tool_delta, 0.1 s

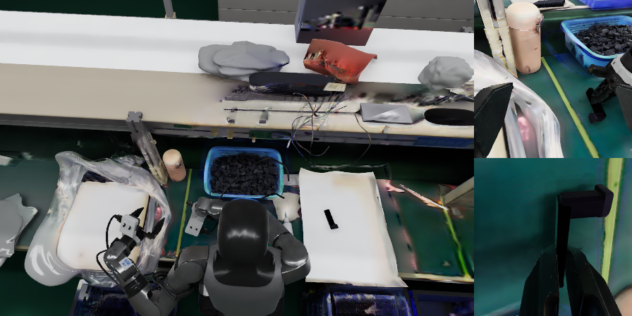R -138 1055 375, -25 96 15, -92 -28 26, 6. L -269 902 317, 44 26 86, 90 -7 -44, 82. Camera 1074, 1 86 51, 100 -2 0

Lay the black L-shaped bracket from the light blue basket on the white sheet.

R503500482501500499494
